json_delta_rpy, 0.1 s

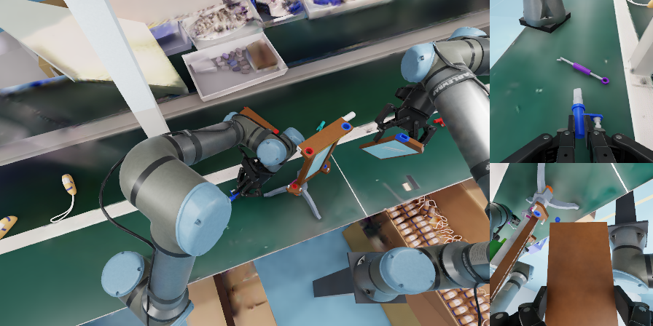R 300 -349 355, -58 46 -67, -40 -88 -25, 80. L 288 80 54, -35 64 -69, 88 48 0, 15. Camera -80 39 1008, 46 1 -89, -1 -100 -2

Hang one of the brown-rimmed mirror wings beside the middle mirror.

{"right": {"position": {"x": 1.9, "y": 28.9, "z": -14.6}, "rotation": {"roll": 1.9, "pitch": 5.6, "yaw": -0.9}, "grip": 0.46}, "left": {"grip": 0.00}}
